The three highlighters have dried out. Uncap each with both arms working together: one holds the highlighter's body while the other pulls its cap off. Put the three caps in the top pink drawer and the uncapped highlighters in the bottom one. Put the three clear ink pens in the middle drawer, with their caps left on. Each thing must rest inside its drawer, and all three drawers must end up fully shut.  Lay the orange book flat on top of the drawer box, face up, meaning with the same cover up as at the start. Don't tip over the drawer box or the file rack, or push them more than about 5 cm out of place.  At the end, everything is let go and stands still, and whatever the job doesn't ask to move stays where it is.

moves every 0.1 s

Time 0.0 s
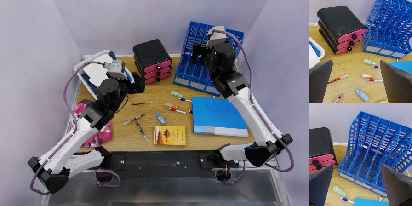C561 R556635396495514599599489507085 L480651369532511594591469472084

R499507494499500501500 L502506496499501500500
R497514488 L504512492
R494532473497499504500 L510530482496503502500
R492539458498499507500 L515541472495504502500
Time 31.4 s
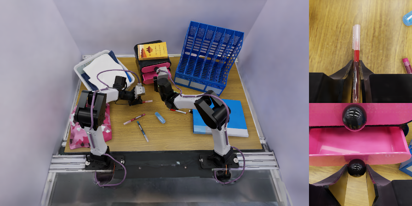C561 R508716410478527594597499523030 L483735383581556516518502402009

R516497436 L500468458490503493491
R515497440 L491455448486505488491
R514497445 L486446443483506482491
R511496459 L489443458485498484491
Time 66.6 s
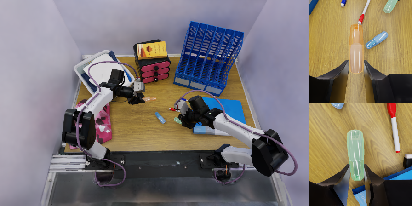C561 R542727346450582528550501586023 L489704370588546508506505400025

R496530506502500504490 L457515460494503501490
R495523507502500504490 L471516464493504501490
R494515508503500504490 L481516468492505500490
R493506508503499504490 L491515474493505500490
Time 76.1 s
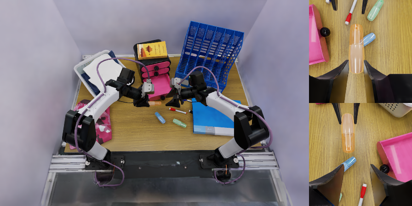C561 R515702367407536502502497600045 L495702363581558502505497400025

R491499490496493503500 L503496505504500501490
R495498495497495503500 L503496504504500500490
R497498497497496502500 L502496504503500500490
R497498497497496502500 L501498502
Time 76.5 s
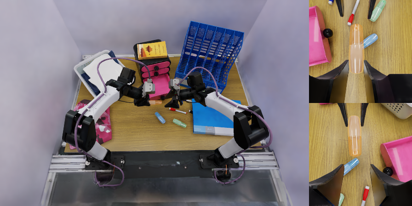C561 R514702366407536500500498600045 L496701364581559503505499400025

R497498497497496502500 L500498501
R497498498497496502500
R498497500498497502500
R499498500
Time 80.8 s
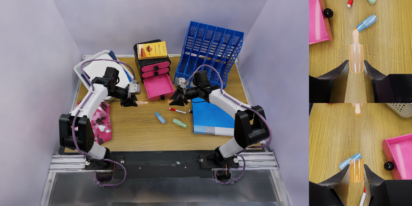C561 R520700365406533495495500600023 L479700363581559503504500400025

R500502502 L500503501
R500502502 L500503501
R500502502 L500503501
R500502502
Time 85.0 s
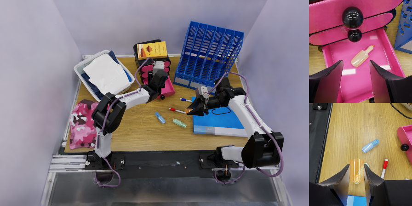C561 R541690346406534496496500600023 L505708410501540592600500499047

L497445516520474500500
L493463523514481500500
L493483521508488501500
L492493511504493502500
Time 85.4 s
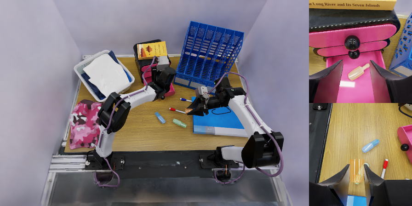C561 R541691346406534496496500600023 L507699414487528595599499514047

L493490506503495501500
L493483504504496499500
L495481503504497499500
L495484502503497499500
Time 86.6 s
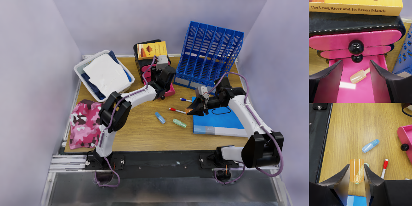C561 R541691346406534496496500600023 L505698416483527595598500518047

L500493499
L500497500
hold
L501505500
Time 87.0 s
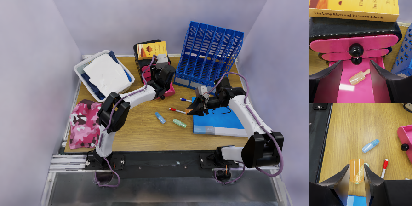C561 R541691346406534496496500600023 L505695416483525595598498518047

L501505499
L500505500
L500505500
L501505499
L500505499
L500504500
L500504500
L499506505
L498507510
L496509519
L496511527499500501500
L499512526
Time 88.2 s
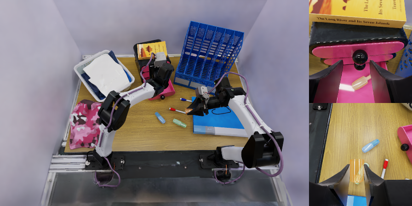C561 R541691346406534496496500600023 L502696421481525595598499520047

L502513521
L505510512
L506506507
L506504506500502500460
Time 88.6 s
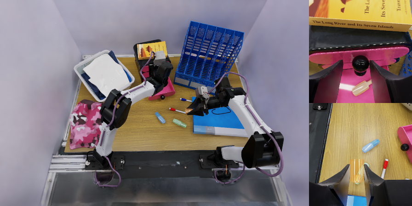C561 R541691346406534496496500600023 L502698423482526595598499519042

L505505506500502500460
L504505506500501500463
L502505506500500500471
L505505498500500500470
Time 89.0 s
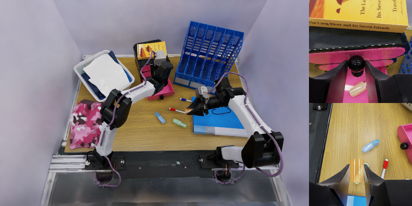C561 R541691346406534496496500600023 L503698424482525595598499519030

L507505488499500500470
L512505470
L513505454
L516506442
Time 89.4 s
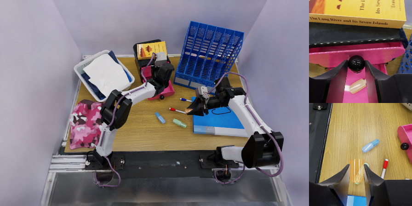C561 R541691346406534496496500600023 L504698420481524595598499519030

L517506437
L514506450
L510505461
L506505473497501500490
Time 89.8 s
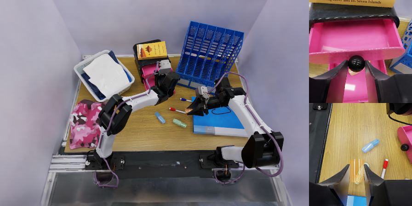C561 R541691346406534496496500600023 L508698409480523595598499521030

L503505480497502500490
L502505483497502500490
L502505484497502500490
L502505484497502500532
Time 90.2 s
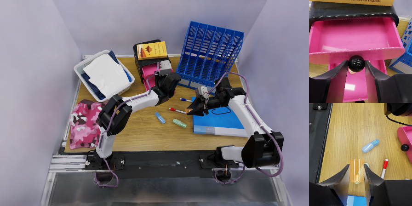C561 R541691346406534496496500600023 L508698408480523595598499521030

L502505483497502500532
L501505485497502500531
L500501492
L499494491
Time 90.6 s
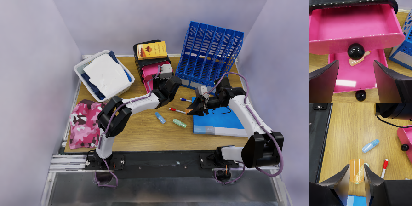C561 R541691346406534496496500600023 L509700403482527595598501519061

L500491486
R497496507499504499490 L503489474
R494491514498507498490 L505488464
R487478534497517495490 L490489468499502501500
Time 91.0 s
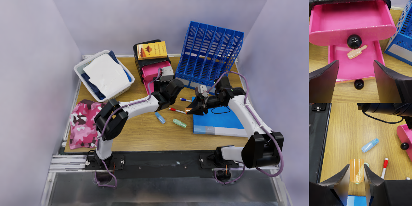C561 R540691348406535498499504600023 L512697395485527595599499515061

R480465552496525493490 L473491475497505502500
R474456572496535490490 L445491481494510503500
R471448589497543489490 L432488484492516502500
R470459600495549489490 L424486485490522503500
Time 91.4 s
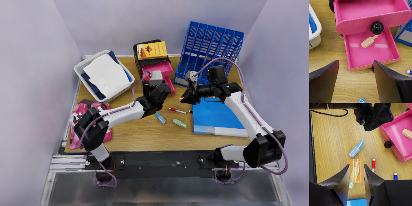C561 R532682363413546517523508597023 L495694385494534594600499507061

R471473604493554489490 L426484484489526503500
R474490604493556488490 L442492481489533505500
R477498602494557488490 L454504477487538508500
R480506597497555489490 L483521474488547510500
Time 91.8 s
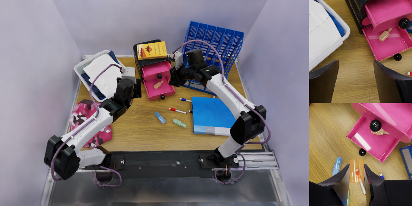C561 R520683390436563544563511577023 L471686380513540591599496487061

R484513590498552489490 L506531471489553511500
R490516574499545491490 L540540470492560509494
R494515561499539492490 L562543470495563507494
R500505543501530495490 L576542472499564504492
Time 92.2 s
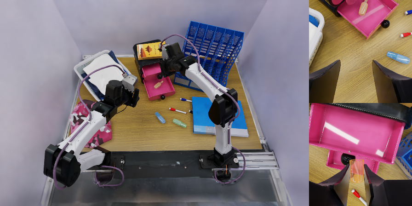C561 R514694411463573557587506549023 L477697371550552569582497443056

R502495531503523497490 L580541475502563502500
R504488519505516499490 L583536477506563500493
R504483514506511500490 L583531478508562497500
R502481512507508501490 L582526480510561494493
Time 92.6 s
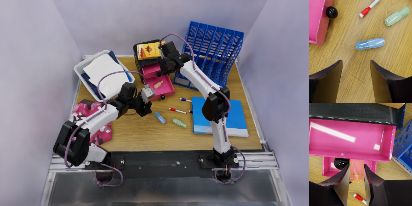C561 R515697414473576559593503538023 L498714361576559528540492409048

R500481511508506502490 L583519483511561492500
R499482511508505502490 L581514486511559489494
R498483510507504502490 L577516483510558490500
R497483510507504503490 L563518480507551491500
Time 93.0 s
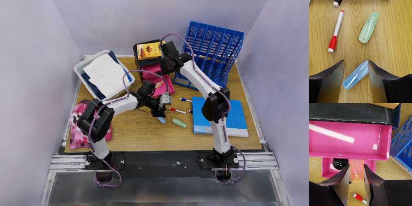C561 R515696414476575561594502535023 L521721357583555487487496401042

R497484510507503503490 L551520478504545493500
R497486508506502503490 L533516480502534494500
R498490506504501502490 L522512485500525495500
R498492503503500502490 L511507488499516495500
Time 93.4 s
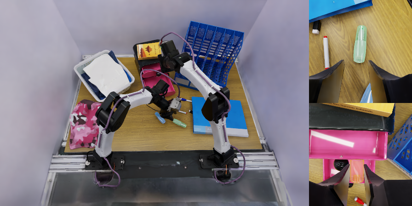C561 R515694417476572565595502533023 L531726353576554464458499409042

R499494501 L507504492499511496500
R499497499 L506502495498508496500
R500498498 L507502497498506496500
R501499497 L507502499498505495500
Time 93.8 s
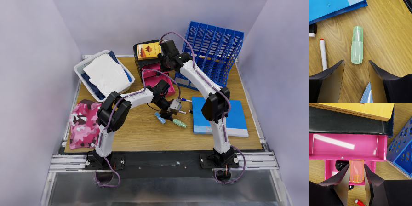C561 R514693418476571566595502532023 L531726352575554461454499411042

R501499497 L507503498498505495500
R501499497 L506503499498504496500
R501499497 L505501500499503497500
R501499497 L503498500
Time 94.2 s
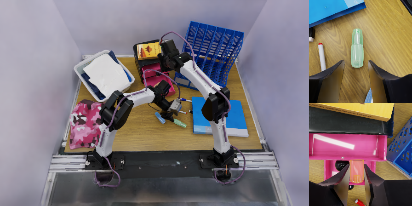C561 R514693418476571566595502532023 L533727352575551457451499413042

R501500497 L501498500
R501500497
R501502497
R500504498
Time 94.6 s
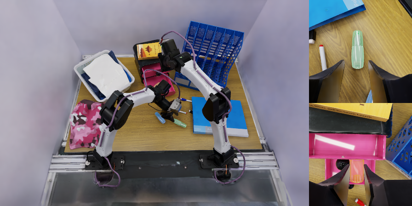C561 R515691417475570567595502532023 L533726351575550457450500413042

R500505499
R500504499
R500504499
R501496504502500499490 L501505500
R502487508506501499490 L503511498
R503485517509502499490 L505518497
R504484526513502499490 L508526496
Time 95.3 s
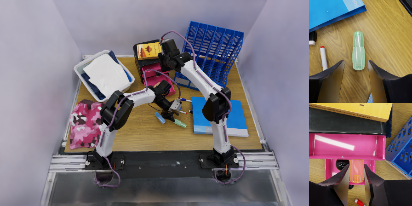C561 R514691418475569568594502533023 L534727351575549457450501413042

R504489529512502499490 L507530495
R504497528510502499490 L504530495
R504502521506502499490 L502524497
R505505517504502498490 L502519499
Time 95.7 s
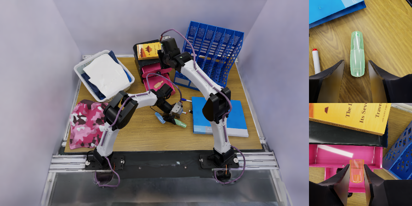C561 R514687422474563573594500533023 L536733350575549456449500414042

R505508514502502498490 L501515500
R504509512502502498490 L499514499
R504509511501502498490 L498513498500499503460
R504510511501502498490 L497513498500499503460
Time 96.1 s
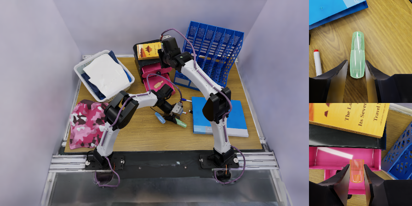C561 R514687423474562574594500533023 L537734350576549456449501414028

R504511509500502497490 L497513498500499503470
R503510508 L497513498500499503475
R501505504 L496503498500499503475
R500496502 L496494498499498503475
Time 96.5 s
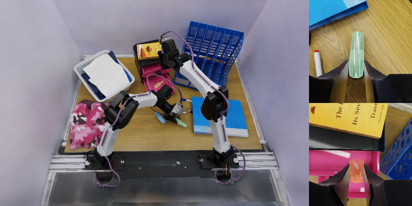C561 R515692425477564573595497532023 L537734350576548456449502414025

R499489500 L488474498499493503490
R499488500502500502490 L481454498499487502490
R500492499 L466448498499474501490
R500496498 L458444505501463497490
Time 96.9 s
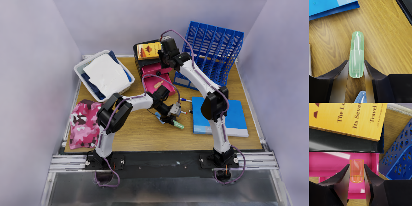C561 R515691426477563574595497532023 L532730346576551460456495410025

R500496498 L458453513503459494490
R500496498 L465462522504458493490
R500496498 L479471527505466493490
R500496498 L487477525504474494490
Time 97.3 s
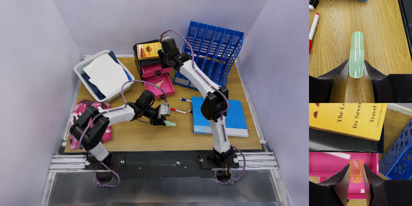C561 R515691426477563574595497532023 L518722344586551490491495401025

R500496498 L495479523505483495490
R500496498 L498481521505488495490
R500496498 L499482517505492496490
R500497498 L499483514505494496490
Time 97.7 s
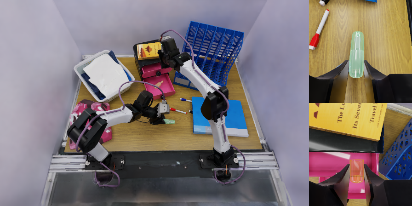C561 R515690426477563574595497532023 L517721346586551498500495400025

R500497498 L499483513505495496490
R500498499 L499483513506496496490
L500484511506497496490
R500504499 L500490508504498497490
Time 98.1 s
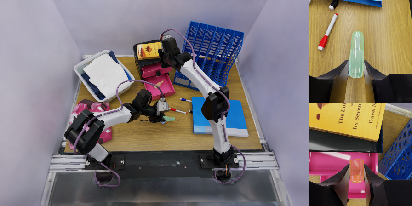C561 R515689425477562575595498532023 L517717349588548503504499400025

R500505499 L501497503
R500505499 L500501501
R500504500 L500503499
R500504500 L500503499
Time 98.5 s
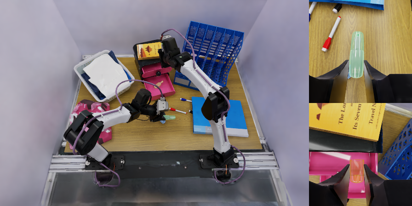C561 R515689425477562575595498532023 L517716350588547504504500400025

R500504500 L500503499
R500504500 L500502499
R501504500 L500502499
R500504500 L500503499
R500504500 L500502499
R500504500 L500502499
R500504500 L500502499
R500509502499501499490 L496497504
R500514504498502499490 L492491509
R499522508497504499490 L482477521499501499490
R498530511496505499490 L476461531500502497490
R498532513496505498490 L476450534502504495490
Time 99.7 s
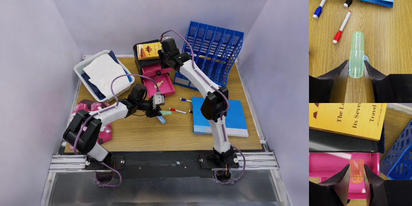C561 R514693426478564574595499530023 L511712358588547508510499400025

R498527513498505498490 L478451528502506494490
R500513511500504499490 L485465511500508496490
R501512507499503498490 L490477501499508497490
R501509506500502499515 L497487495498507499490
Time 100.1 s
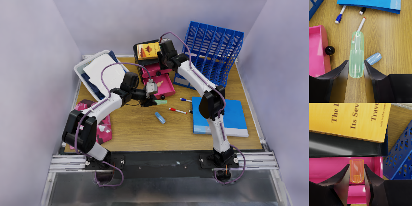C561 R514696427479565573596499528023 L505702366590544509510501400025

R501506506500502499515 L500492494498506499490
R501504506501502499514 L502492496499505499490
R501504506 L502491497500505498490
R500496501 L503491498501504498490
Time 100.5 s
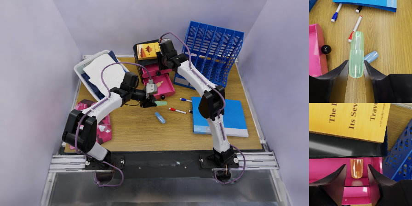C561 R514697428480565573596499527037 L505702364589545506507498400025

R500487495 L503490499501504498490
R501469481500497499500 L503491500501503498490
R501453467500493499500 L502494499501503498490
R506440448501481500500 L500499499
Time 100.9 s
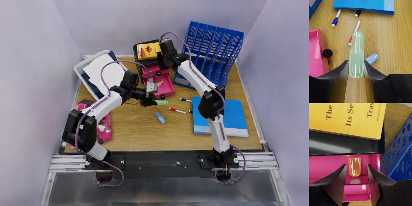C561 R515697427482567572596497527037 L506700364590543504504500400025

R508427431502469500500
R510429414503455501500
R510438410504447502500
R509477409503441504500
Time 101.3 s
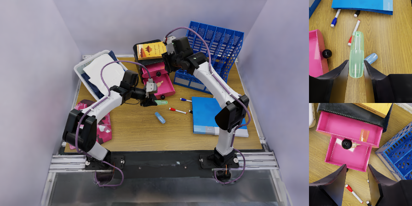C561 R520676406461565565585497553037 L505700364591542503503500400025

R510510412502439505500
R506544418502440508506
R499555426505442513506
R494552435509446517507
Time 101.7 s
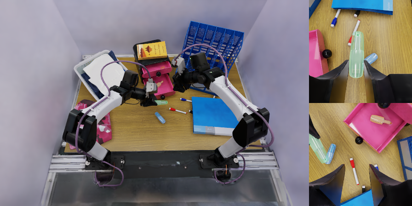C561 R528687382435567536551504586042 L505700364591542503503500400025

R492544442511450520500
R483526455513458520500
R475513463512465519500
R470499474511475515500
